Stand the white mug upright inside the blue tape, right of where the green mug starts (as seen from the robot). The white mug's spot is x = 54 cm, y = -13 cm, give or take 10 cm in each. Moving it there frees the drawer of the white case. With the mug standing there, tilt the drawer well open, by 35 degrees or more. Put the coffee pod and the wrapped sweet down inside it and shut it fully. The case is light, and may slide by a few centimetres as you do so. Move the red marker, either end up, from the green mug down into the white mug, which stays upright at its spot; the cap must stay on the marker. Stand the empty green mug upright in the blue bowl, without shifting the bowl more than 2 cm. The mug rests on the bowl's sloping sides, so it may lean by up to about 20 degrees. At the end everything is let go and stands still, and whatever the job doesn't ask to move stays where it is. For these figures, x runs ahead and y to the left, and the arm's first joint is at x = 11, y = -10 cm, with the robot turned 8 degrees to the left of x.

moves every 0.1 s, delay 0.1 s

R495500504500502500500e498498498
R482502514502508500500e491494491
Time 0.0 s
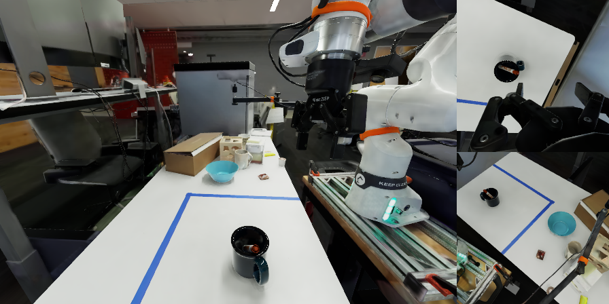C521 R541539333491597480526483405088e655449390

R462504532504517501500e480488482
R438507556506527501500e464481473
R419510581508536501500e445475466
R406516606509543501500e426472466
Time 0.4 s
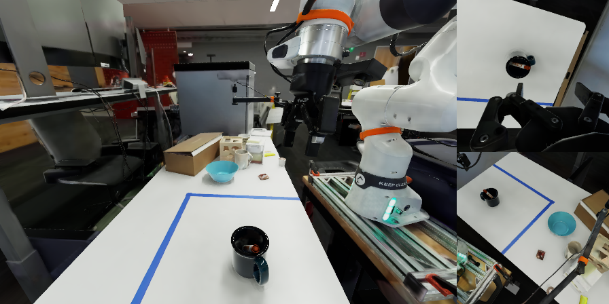C521 R529541346485598486505487401088e649446386

R429514581507533500500e436478475
R429521598508536499500e423481482
R430528622509543500500e412485491
R445522599507534501500e430490496
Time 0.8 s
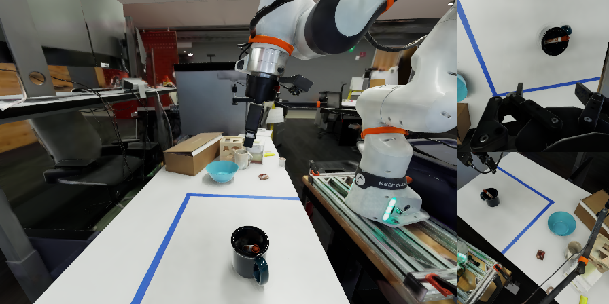C521 R508546376481598502467495406088e632441380

R450532626507538501500e419495508
R460542651508543502500e412502522
R471533620507534501500e431504520
R484544640506536501500e425511534
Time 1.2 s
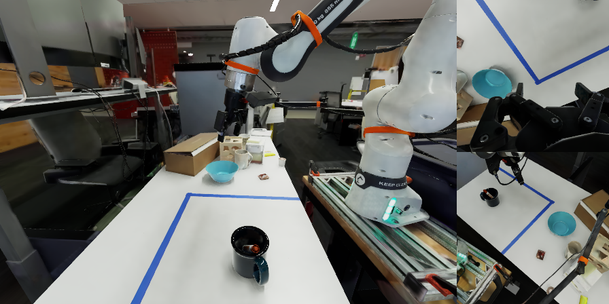C521 R498556417482597517433501426088e612440382

R499554653507540502500e426519549
R501542618506531502500e444517540
R518553630506532502500e446524552
R534560632505533503500e453531563
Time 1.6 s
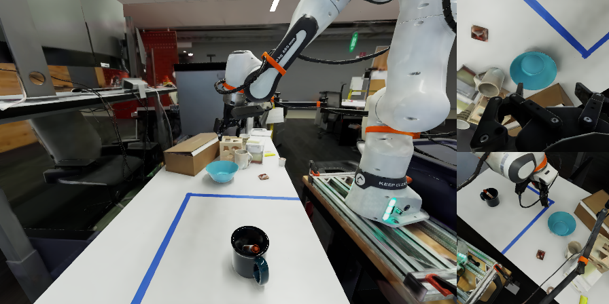C521 R501569456489595528412503453088e595444394

R526546598504525503500e466526550
R538552599503525503500e472531556
R545554592503525503500e479533557
R553554588503525503500e485535557
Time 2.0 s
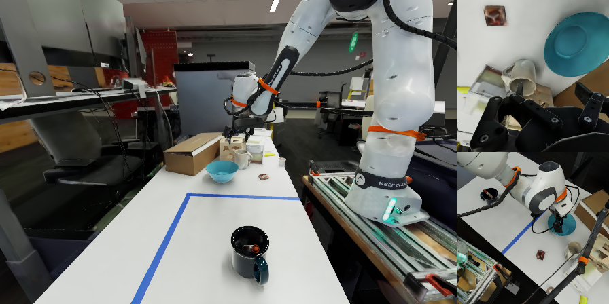C521 R515585487496594533402503480088e587451409

R551550576503521503500e491533552
R536537554502515503500e494526538
R515521530501508502500e496517523
R500508514501504501500
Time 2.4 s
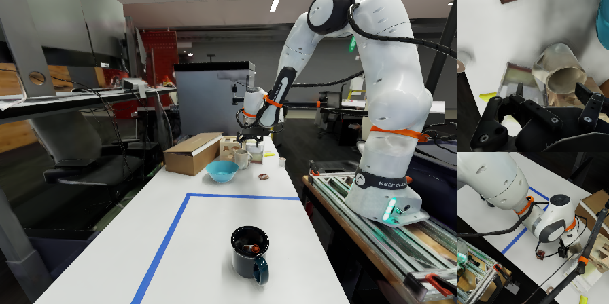C521 R531598506500594534400501497088e585458421

R493500506
R493497503
R496498502
R498499502
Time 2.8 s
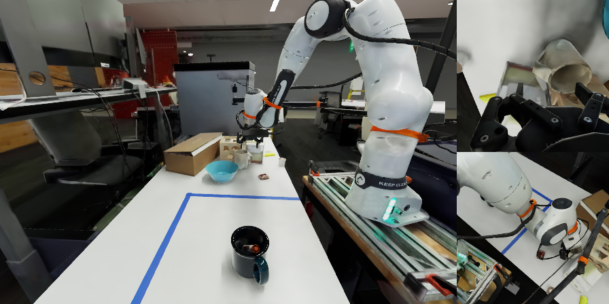C521 R530598507500594535400500498088e584460422

R499500502
hold
hold
hold
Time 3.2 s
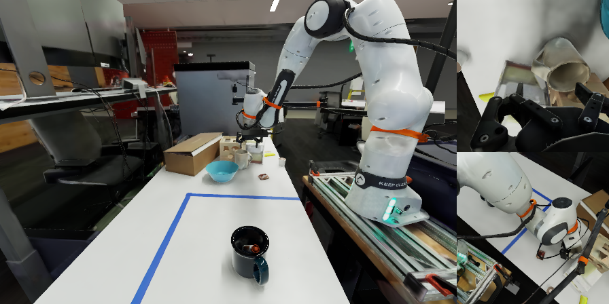C521 R529598508499593536400500499088e584460422

hold
hold
hold
hold
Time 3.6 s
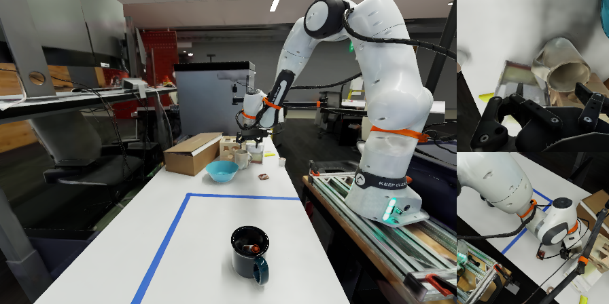C521 R529598508500593536400500499088e584460423

hold
hold
R491498499500500500482
R481498498500500500482
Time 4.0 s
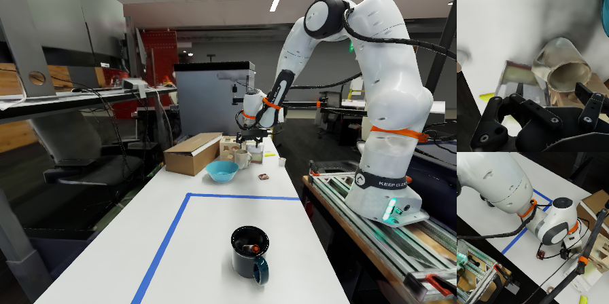C521 R529598508500593536400501499085e583460423

R467497497500500500460
R457497497500500500470
R452497497500500501478
R450498497499501501488
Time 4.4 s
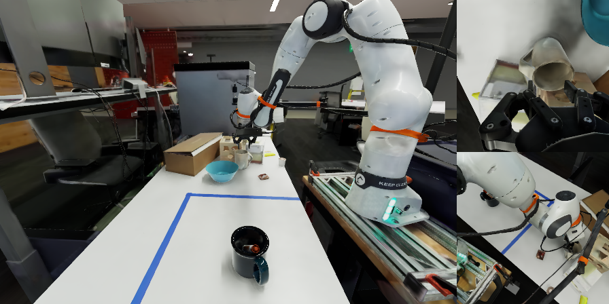C521 R518596506500593536400501498048e581461422

R465500499
R480502501
R492504502
R499513504
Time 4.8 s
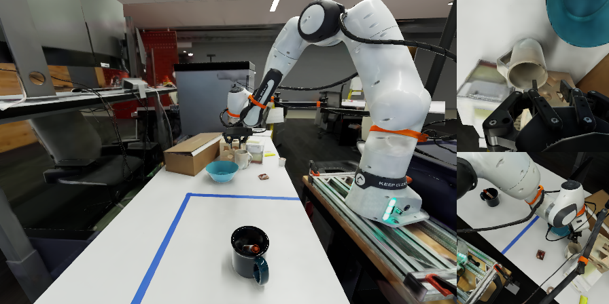C521 R509596506500593536400501498045e577464422

R500522503
R501530504
R500534506
R497531509
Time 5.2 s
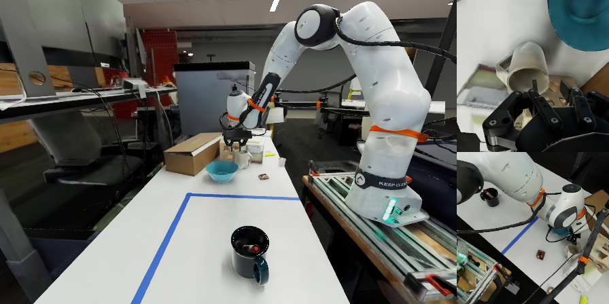C521 R511602506502594534400502500045e575467425

R495527511
R494517509502499502500
R494508507502498502500
R495502505503498502460
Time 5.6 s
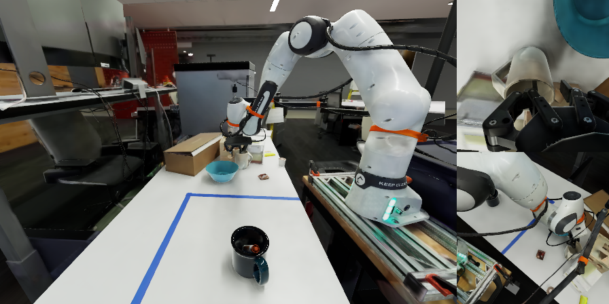C521 R511610507502594534400502501045e573472427

R495499504503498502460
R497498503502498502460
R497499503502498502468
R498499502501499502477
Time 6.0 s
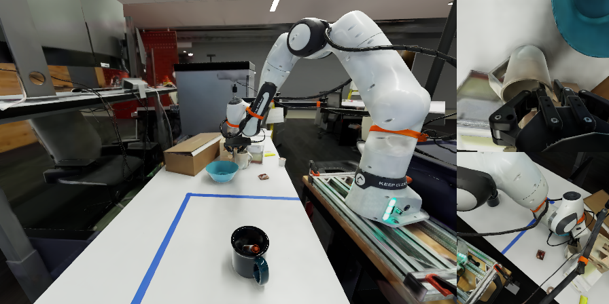C521 R510609508501594535400501500013e572472427

R500500501501499501487
R500501499500500501493
R501501498500500500492
R501501498500500500492
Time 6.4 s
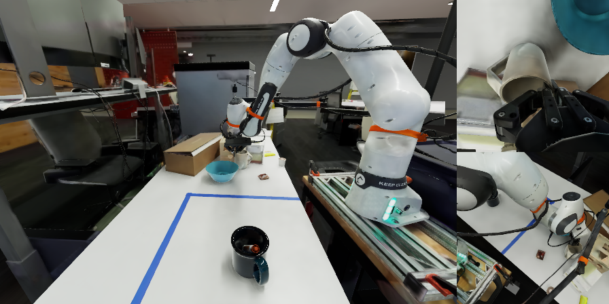C521 R509609509500593536400501499008e572473427

R501501498
R501501498
R502501498
R502501498
R504491493
R506481488
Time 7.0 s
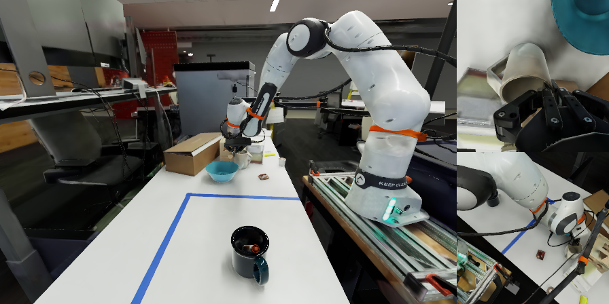C521 R509609509500593536400500499008e572472427

R509470481
R512458475
R513445468
R514438462
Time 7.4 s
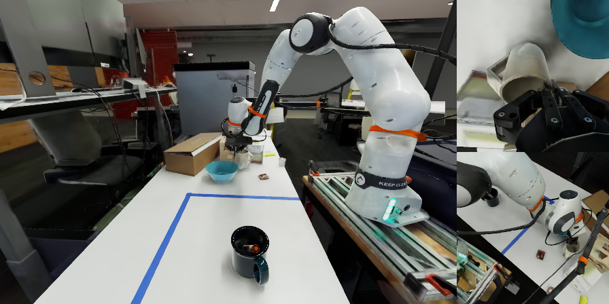C521 R510604504499593536400499499008e574467424

R514449468
R513463476
R512476486
R510485492499501497493
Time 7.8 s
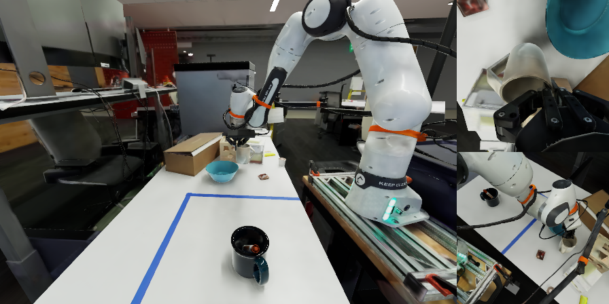C521 R512594497497593536400498498008e579460417

R508488496
R505489498
R503490499
R502493500
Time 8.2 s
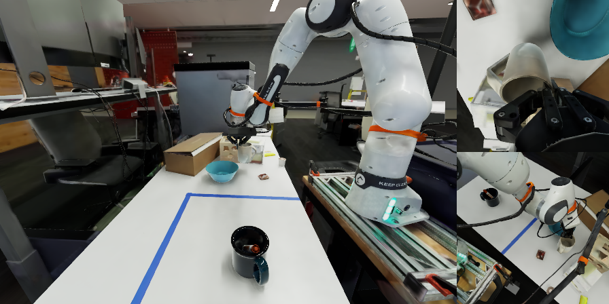C521 R513592496500593536400500499008e580458416

R501497500
hold
R500503500
R499503500
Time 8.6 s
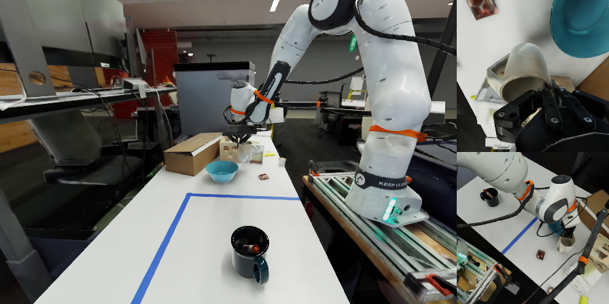C521 R514591496500593536400500500008e582457415

R498502501
R498502501
R498501502
R498501502
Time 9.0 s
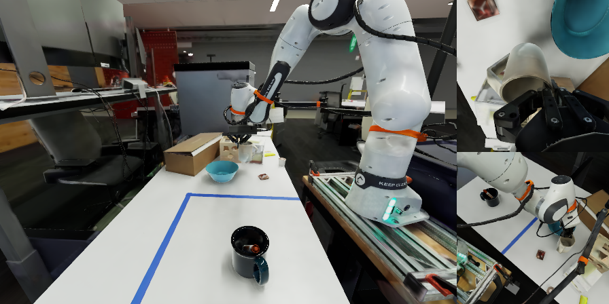C521 R514591496500593535400501499008e582457415

R498501502
R498501502
R500499491
R503496480
R505494466
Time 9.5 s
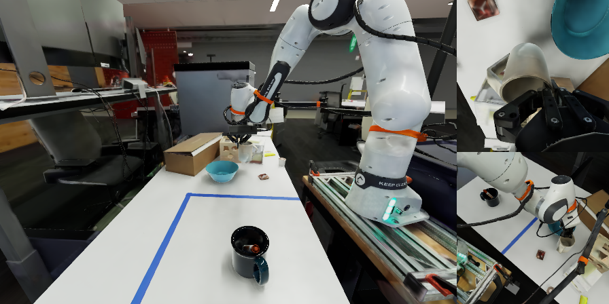C521 R514591495500594535400501499008e582456415

R508490455
R508487455
R508485451
R508485450502501502493
